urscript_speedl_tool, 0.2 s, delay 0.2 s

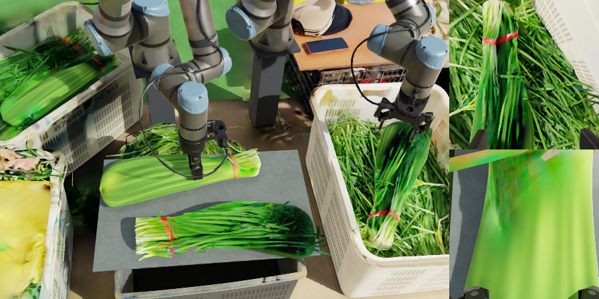R -59 1139 848, 1 100 -4, 24 -4 -97, 66. L 527 1026 917, 0 100 0, -91 0 42, 88. Camera 1481, 2 77 63, 100 -3 0

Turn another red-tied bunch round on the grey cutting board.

speedl(in_tool([-0.001, -0.002, -0.003, 0.00, 0.00, 0.00]), a=5) # right
rq_move(180) # right
speedl(in_tool([0.000, 0.000, 0.000, 0.00, 0.00, 0.00]), a=5) # left
rq_move(0) # left
